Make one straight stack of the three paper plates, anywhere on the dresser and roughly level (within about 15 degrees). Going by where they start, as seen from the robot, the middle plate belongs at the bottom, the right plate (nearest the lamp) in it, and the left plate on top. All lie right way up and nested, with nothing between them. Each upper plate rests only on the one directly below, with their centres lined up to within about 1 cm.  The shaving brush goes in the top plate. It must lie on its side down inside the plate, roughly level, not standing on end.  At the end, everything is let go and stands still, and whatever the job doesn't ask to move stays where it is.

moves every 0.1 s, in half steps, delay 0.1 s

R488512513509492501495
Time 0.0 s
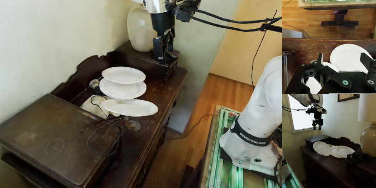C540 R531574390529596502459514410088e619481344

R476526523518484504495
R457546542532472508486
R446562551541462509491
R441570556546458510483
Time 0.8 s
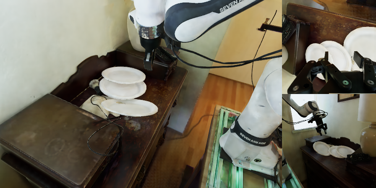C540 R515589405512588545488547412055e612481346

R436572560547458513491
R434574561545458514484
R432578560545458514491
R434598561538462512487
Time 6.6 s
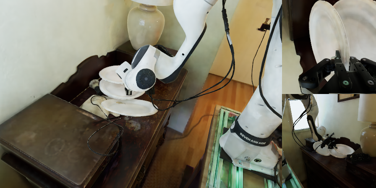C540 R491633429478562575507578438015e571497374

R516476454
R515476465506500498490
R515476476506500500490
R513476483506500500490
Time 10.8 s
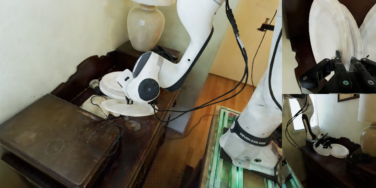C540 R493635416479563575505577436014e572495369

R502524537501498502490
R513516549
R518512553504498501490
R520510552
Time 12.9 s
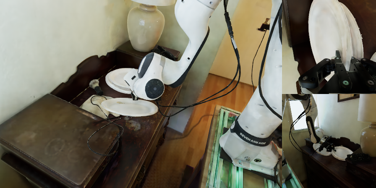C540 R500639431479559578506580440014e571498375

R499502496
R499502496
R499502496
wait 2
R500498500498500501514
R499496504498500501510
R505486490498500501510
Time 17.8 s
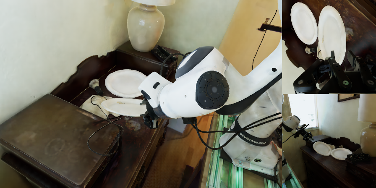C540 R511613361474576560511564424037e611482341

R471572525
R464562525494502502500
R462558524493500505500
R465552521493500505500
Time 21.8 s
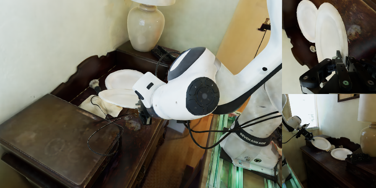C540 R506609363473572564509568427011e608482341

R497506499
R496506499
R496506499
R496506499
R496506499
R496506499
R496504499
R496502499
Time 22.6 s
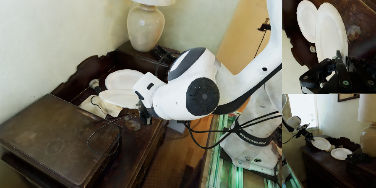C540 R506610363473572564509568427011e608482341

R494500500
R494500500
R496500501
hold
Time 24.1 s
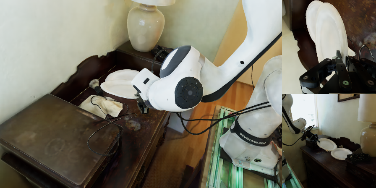C540 R505615387473565571511576435011e598483348

R486556636518498504490
R483556635518498504490
R483556635518498504490
R483560627517498505490
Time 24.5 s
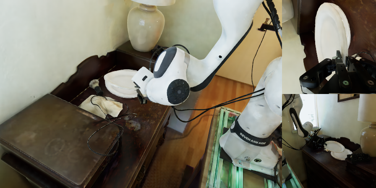C540 R505621409472556578511582444011e587486358

R482562618514498504490
R483568584510498505490
R483570555506498504490
R484566522
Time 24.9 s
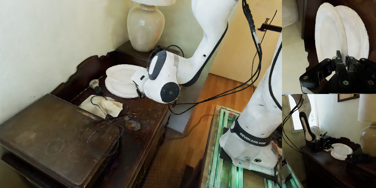C540 R504629427472550582511586451011e578492368

R486558503
R489550493
R491544493
R499530503
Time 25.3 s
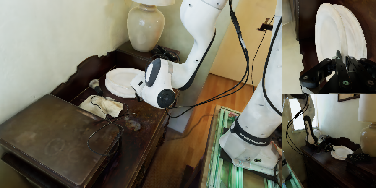C540 R504637428472550582512587451011e572496373

R508520512
R515514518496498506490
R520510521495500504490
R518510515495500504490
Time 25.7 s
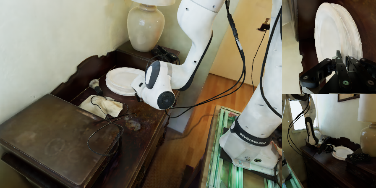C540 R505638432471548583511587453011e571498374

R515510506493500505490
R509512495493498505490
R507512489492498503490
R506512487492498503490
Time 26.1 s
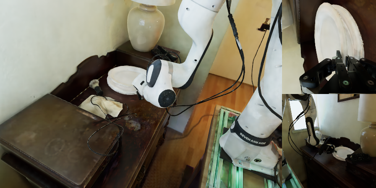C540 R506638434472548583511588453011e571498375

R506512487492498503490
R506512487492498503490
R506512487492498503490
R506512487492498503490
R506510487492500503490
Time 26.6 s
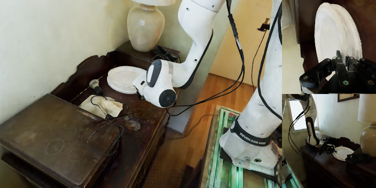C540 R506638434471548583510588453011e571498375

R506508487494500500490
R507508489
R506506492
R506506494
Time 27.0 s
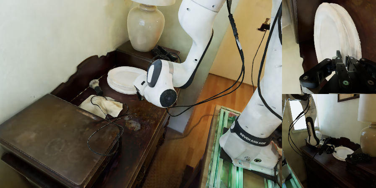C540 R506639433470549582510587452011e571498375

R506506494
R507504495
R506502498498500501514
R506498500498500501510
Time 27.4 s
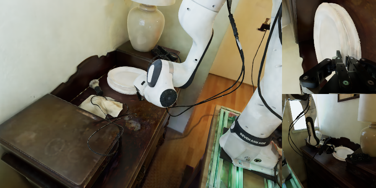C540 R506639433470549582510587451011e571498375

R512490485498500501510
R511474477
R516466461
R519460445
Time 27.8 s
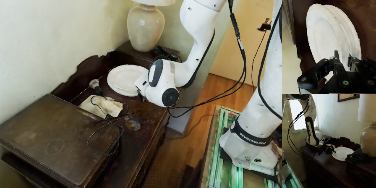C540 R508639431470552580510585448020e573496374

R520438440506502500505
R516412444508502499500
R495378468504508505514
R477350489498514507511
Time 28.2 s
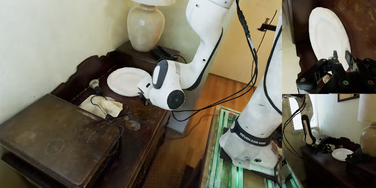C540 R510635421471555579508583445027e578492369

R451374504488524513511
R434408510478532516500
R422450514472538516500
R415482519467542516500
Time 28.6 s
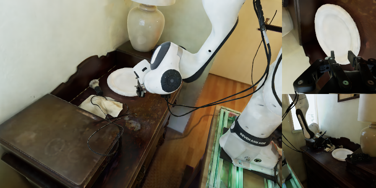C540 R503621420477562575491575435038e585487363

R412500522464542517505
R409512523461542516505
R409518523460542514506
R408520521460542514500
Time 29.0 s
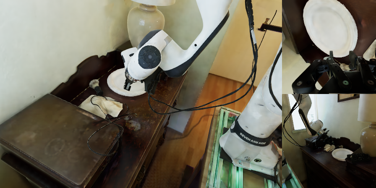C540 R492621421484575564466557425043e582489366

R407522518460542514500
R408522515460542514500
R408524511458540514505
R408524509457540515505
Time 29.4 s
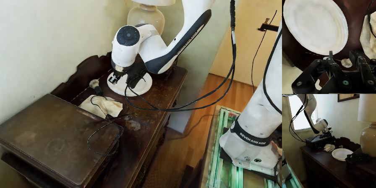C540 R479622422488586550442534426045e576494372

R409526506456540513506
R408526504456538513500
R420526500462532511500
R429526497465526508500
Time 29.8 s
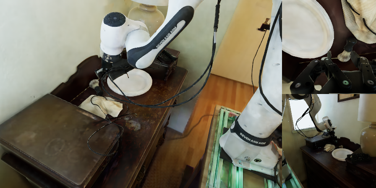C540 R467623424486593533424511436052e572499379

R449524492472518504500
R463522490479512501500
R475518488484504497500
R484516484488502496500
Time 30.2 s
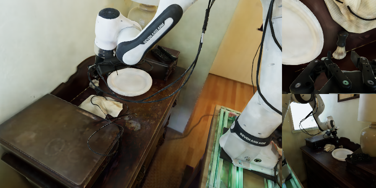C540 R460625426483595525417500444052e569503383

R490514482491498493500
R496512482493496492500
R498512482493496492500
R500512483493496492500
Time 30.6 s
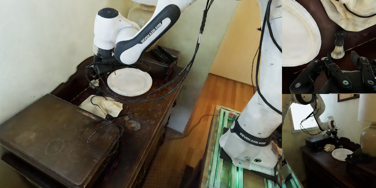C540 R459625426482595524417499445052e568504384

R500512483493496492500
R502510487495496491500
R506508492497498491500
R505504496499498492500
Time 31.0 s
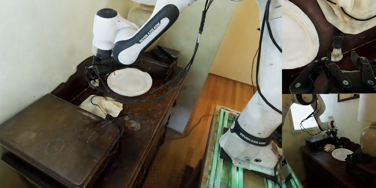C540 R459627423484596521417499444052e568505385

hold
hold
hold
hold
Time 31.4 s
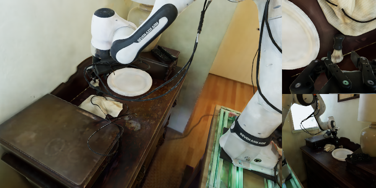C540 R459627423486597521418501443052e567505385

hold
hold
R495526504
R487552506
R483580512
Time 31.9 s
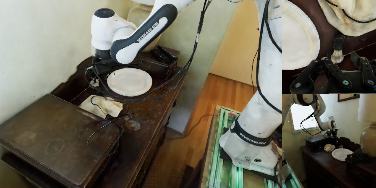C540 R459628423487597520418501443052e566507386

R475598519
R470598523504500505500
R468590524505500507500
R469570521505502507500
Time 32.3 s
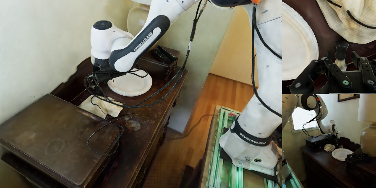C540 R458642425489598519418502442052e561514389

R473550520505502509500
R474530517507502508500
R479518514507502508500
R482510510506502506500
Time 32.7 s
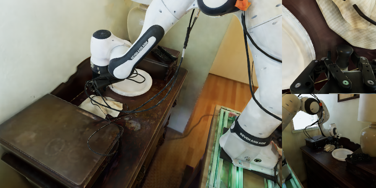C540 R457649426489598518419501442052e558519391

R486504507506504506500
R487502506506504506500
R489502506506504506500
R489502506506502506500
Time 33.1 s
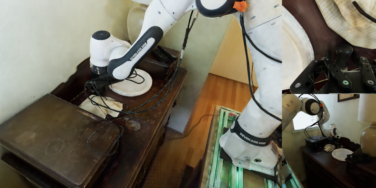C540 R456649427488598519418501442052e557520391

R490502508506502506500
R491502505504502505500
R494502502
hold
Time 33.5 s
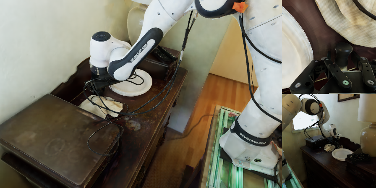C540 R455649427487597521418501443052e557520390

hold
hold
hold
hold
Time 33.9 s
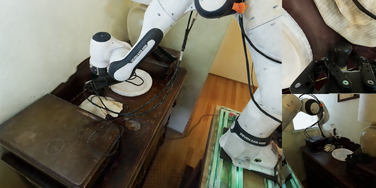C540 R455649427486597521418501443052e557520390

R502500499500500500460
R502500499500500500460
R502500499500500500460
R502500499500500500460
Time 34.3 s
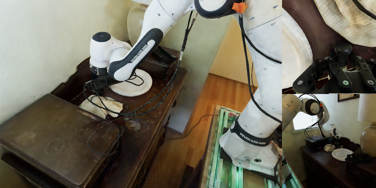C540 R455649427486597521418501443032e557520390

R502500499500500500468
R502500499500500500468
R502500499500500500468
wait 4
R504472499
R506444498
R522408501
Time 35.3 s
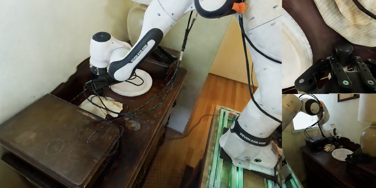C540 R454649428486597522418500443032e558519390

R537376502
R586394517
R631424531497498492490
R665460542497496491490
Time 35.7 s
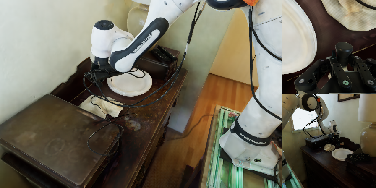C540 R459635432484596524417499445032e564511389

R676482543495496493490
R671490542495496498490
R667490542495494498490
R652498536496494499490
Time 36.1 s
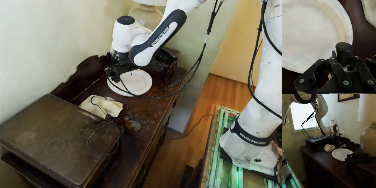C540 R482635442486596523416501445032e575503390

R638506532497494499490
R597522517
R560536502
R526536491499494498490
